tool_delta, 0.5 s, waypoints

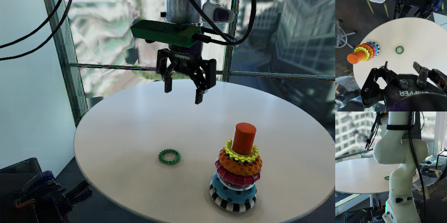R 36 212 467, -2 100 2, -76 -3 65, 88. Camera 417, 0 47 88, 100 0 0

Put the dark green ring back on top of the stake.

R504529564503500503501
